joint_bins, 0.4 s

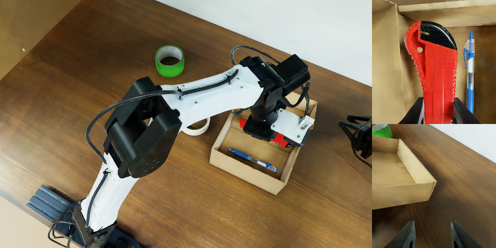R joints -7 133 93 -14 -62 -42, 535 -162 102, 38 85 -37, 88 -45 -14, 33. L joints -29 121 102 -56 9 61, 403 3 111, 14 -27 -95, -99 -1 -15, 25. Camera 1 10 811, 41 23 -88, 49 -87 0

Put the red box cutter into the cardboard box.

128 128 128 128 128 128 88 123 124 66 207 113 128 0
